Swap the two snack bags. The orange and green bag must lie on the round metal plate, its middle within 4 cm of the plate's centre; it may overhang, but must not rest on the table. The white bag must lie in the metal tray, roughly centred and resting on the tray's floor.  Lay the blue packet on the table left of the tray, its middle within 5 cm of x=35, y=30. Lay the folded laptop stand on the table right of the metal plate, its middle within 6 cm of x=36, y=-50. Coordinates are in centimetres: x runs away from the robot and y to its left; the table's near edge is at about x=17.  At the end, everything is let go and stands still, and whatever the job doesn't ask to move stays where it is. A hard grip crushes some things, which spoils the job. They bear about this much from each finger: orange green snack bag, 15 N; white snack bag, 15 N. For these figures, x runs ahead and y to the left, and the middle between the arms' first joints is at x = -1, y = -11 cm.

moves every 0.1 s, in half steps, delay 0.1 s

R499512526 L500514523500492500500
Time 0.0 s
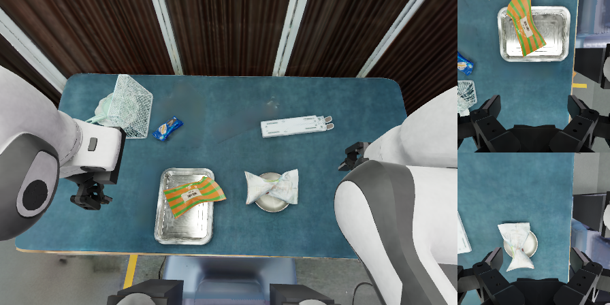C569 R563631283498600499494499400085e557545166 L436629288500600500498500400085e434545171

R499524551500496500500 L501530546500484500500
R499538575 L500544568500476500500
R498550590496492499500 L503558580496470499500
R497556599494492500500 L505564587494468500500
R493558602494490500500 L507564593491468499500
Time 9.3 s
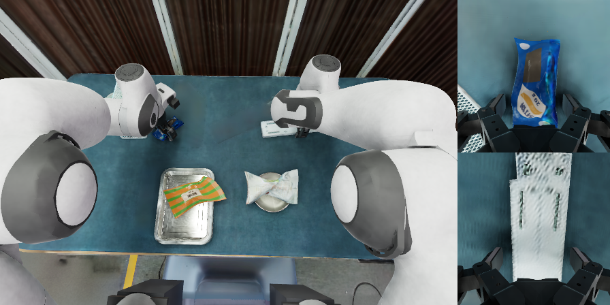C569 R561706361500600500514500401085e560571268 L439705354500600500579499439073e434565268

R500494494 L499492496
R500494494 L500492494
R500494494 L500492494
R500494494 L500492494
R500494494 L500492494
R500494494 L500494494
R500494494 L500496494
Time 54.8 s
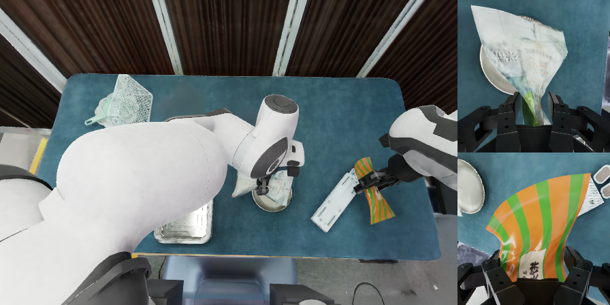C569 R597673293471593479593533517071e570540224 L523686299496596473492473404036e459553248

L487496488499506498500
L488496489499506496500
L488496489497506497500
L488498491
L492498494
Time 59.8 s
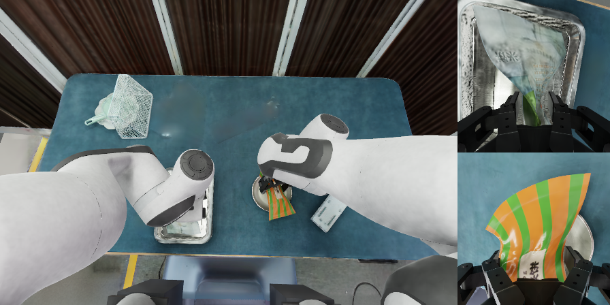C569 R535698298472593476593532517071e556547241 L461696288473596495404473490036e443542232

R492514507506500504500 L504524518
R492510507506500504500 L504522518
R493508509506502504500 L505518520
R493506509505502502500 L505516520
R494506508505502502500 L505516520
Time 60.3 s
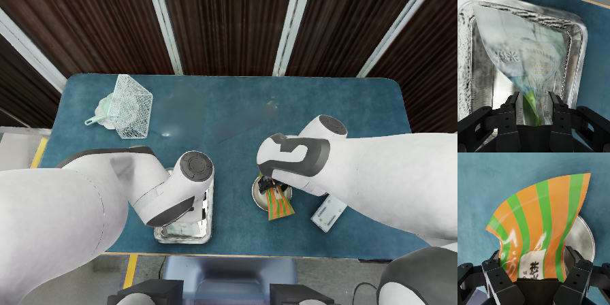C569 R535700298472593477593532517071e556548242 L461697288473596495404473490036e443542234

R496504506 L505516520
R496504501 L506514517
L504512511
L503508508
L501502504
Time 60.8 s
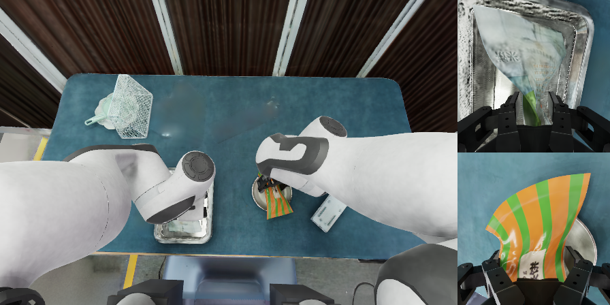C569 R534701299471593479593533517071e556548243 L462699290473596497404473489036e443543236

hold
hold
hold
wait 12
R502498499500500500514 L499498498500502500540
R500498500500500500514 L499498498500502500540
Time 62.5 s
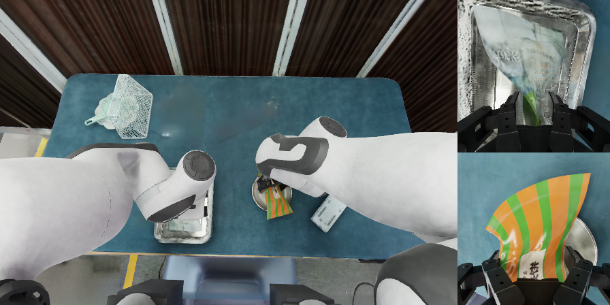C569 R534701299471593478593533517071e556548243 L462699290473596497404473490037e444544237

R500498500500500500513 L499498498500502500540
L499498498500502500536
L499498498500500500524
L499498498500500500512
hold
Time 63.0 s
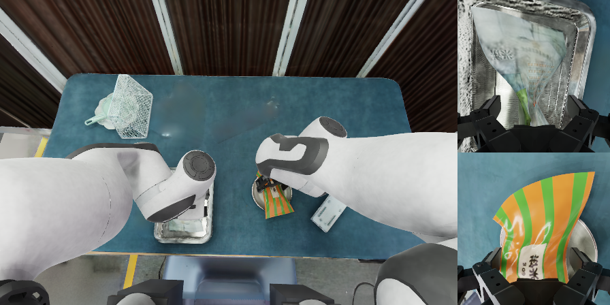C569 R534701299471593478593533517084e556548243 L462699291473596497404473490085e444544237

L499498496
L499500496
L499500496
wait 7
R500468500 L509472501
R500440500 L515444501
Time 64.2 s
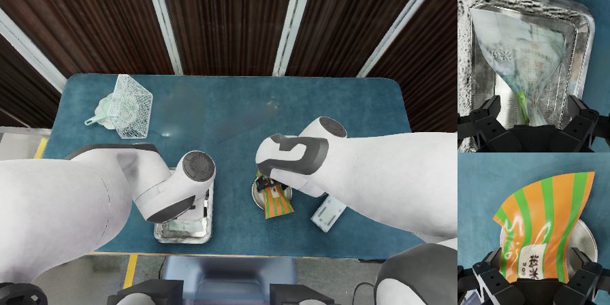C569 R534701299471593478593533517084e556547242 L462699290473596497404473490085e443543236

R502412499 L523418500
R505394496 L526400501
R510390492 L526392501
R512392487 L527392499
R514396486 L530396496
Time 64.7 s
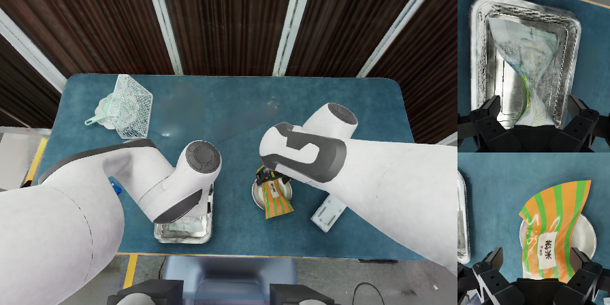C569 R532686301469593479592535519084e556543232 L465685292472596498404472490085e443539224

R516402486498502494500 L536400494
R517432488498502494500 L532430495
R517464488496502495500 L528460496
R519490487495502493500 L524486496
R519506487494502494500 L521500495492498496500
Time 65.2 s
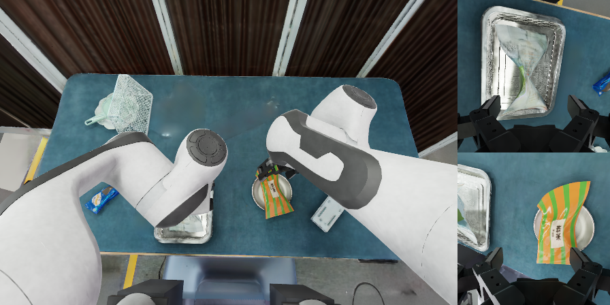C569 R532670300468593481591536519084e557538219 L467670292471596500405471490085e441537209

R519510489493502492500 L521504495492498496500
R519508493495502493500 L521504495492498496500
R514504497496502495500 L520504497495498498500
R508502499 L515504501
R504502501 L510504505
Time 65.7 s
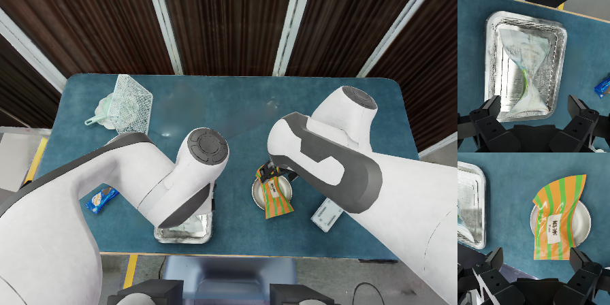C569 R533671299470593479592534518084e557538218 L469670290472596498404472490085e441537209

L506506504
L501506504
L499504503
hold
hold
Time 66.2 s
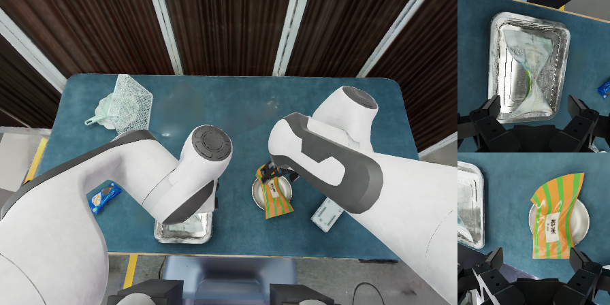C569 R534671299471593479593533517084e557538218 L470671291473596497404472490085e441537211

L498496501
hold
hold
hold
hold
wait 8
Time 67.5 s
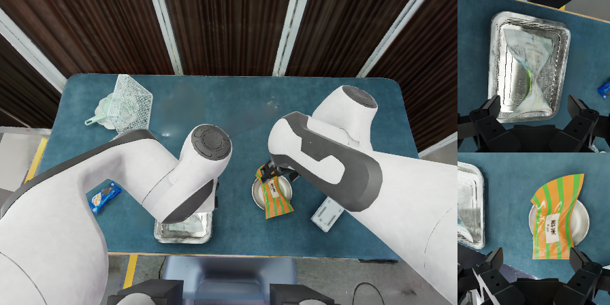C569 R534671299471593479593533517084e557538219 L470671291473596497404473490085e441537211

hold
L497502497
L497502497
L497502497
L497502497
L497502497
L497502497
L497502497
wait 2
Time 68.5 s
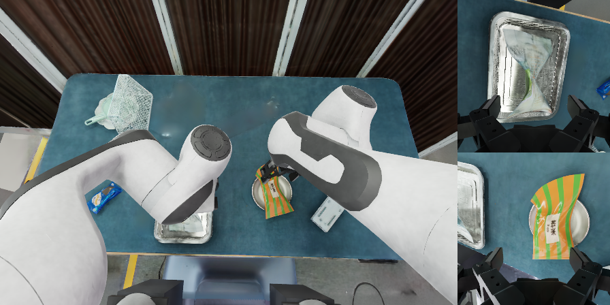C569 R534671299471593478593533517084e557538219 L470671291473596497404472490085e441537211

hold
hold
hold
hold
hold
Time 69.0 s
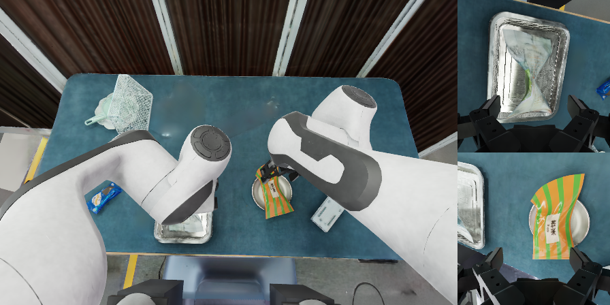C569 R534671299471593478593533517084e557538219 L470671291473596497404472490085e441537211

done
